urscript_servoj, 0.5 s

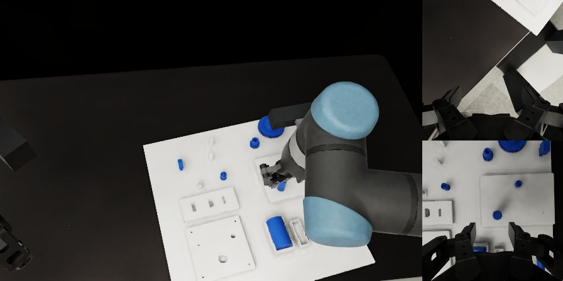R joints -188 -81 125 -144 -84 -20, 512 -160 100, 20 8 -98, 22 -98 -3, 46. L joints -205 -115 116 -90 -91 17, 331 242 300, -2 -1 -100, -67 -75 2, 85. Camera 153 -10 755, 57 -1 -82, -2 -100 0
servoj([-3.2828, -1.4197, 2.1746, -2.5163, -1.4689, -0.3457]) # right
rq_move(117) # right
servoj([-3.5778, -2.0153, 2.0262, -1.5627, -1.5843, 0.2993]) # left
rq_move(0) # left

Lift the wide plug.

servoj([-3.4012, -1.1567, 2.1508, -3.0677, -1.2843, -0.3886]) # right
